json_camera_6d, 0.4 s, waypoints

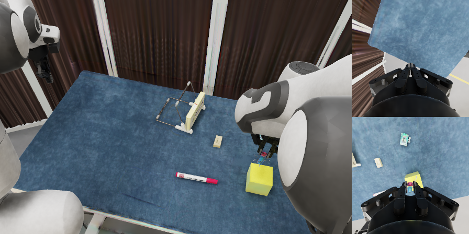R 277 106 862, -2 65 76, 86 40 -32, 17. L -460 -142 1010, -1 65 76, 22 74 -64, 1. Camera 872, 0 -66 -75
{"right": {"position": [0.277, 0.106, 0.862], "rotation": [0.517, -0.641, 0.567, 0.856, 0.404, -0.323], "gripper": 0.017}, "left": {"position": [-0.460, -0.142, 1.010], "rotation": [0.976, -0.160, 0.146, 0.216, 0.739, -0.638], "gripper": 0.001}}

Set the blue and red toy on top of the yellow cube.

{"right": {"position": [0.279, 0.148, 0.876], "rotation": [0.526, -0.645, 0.554, 0.850, 0.397, -0.346], "gripper": 0.000}, "left": {"position": [-0.460, -0.142, 1.010], "rotation": [0.976, -0.161, 0.147, 0.218, 0.735, -0.642], "gripper": 0.000}}
